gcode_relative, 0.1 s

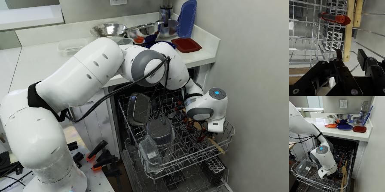R 722 -118 -265, 25 -1 -97, 96 -9 25, 33. Camera 50 -420 547, 45 63 -64, 81 -59 -1

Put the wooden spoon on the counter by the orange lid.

G91 G1 X0.0 Y-0.1 Z-0.4 A0.0 B0.0 C0.0 S33.4
